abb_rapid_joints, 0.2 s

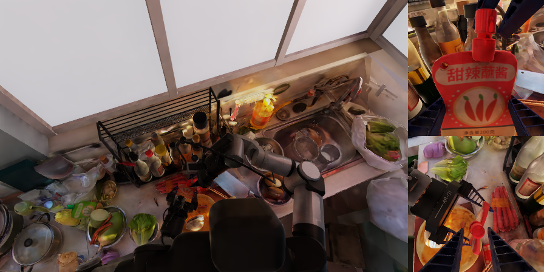R joints -75 -36 51 -97 -97 69 -117, 316 115 243, -19 68 -71, 98 16 -11, 35. L joints 4 59 -60 -134 -70 50 -3, 316 136 151, 92 -32 -22, -35 -93 -9, 80. Camera 40 55 1202, 46 -1 -89, -5 -100 -2
T_ROB_R: MoveAbsJ [-74.7,-36.0,51.1,-97.3,-96.8,69.0,-117.0], vmax, fine, tool0;
T_ROB_R: g_MoveTo 35.1;
T_ROB_L: MoveAbsJ [3.9,59.4,-59.7,-133.5,-70.2,49.7,-3.0], vmax, fine, tool0;
T_ROB_L: g_MoveTo 80.0;

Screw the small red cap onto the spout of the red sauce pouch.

T_ROB_R: MoveAbsJ [-82.5,-31.3,53.2,-89.2,-98.4,76.6,-120.8], vmax, fine, tool0;
T_ROB_R: g_MoveTo 36.3;
T_ROB_L: g_MoveTo 39.5;
